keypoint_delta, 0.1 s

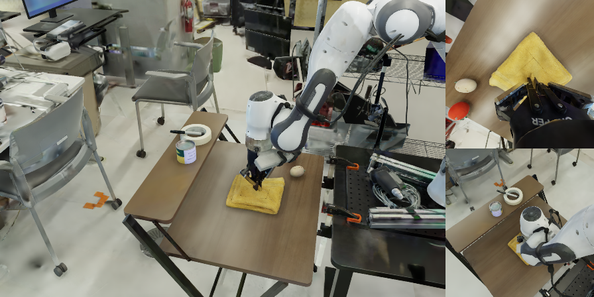R 119 842 1035, 2 100 1, -86 2 -51, 9. Camera 882, 0 55 83, 100 0 0

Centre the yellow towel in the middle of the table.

R487496498487501491503499501
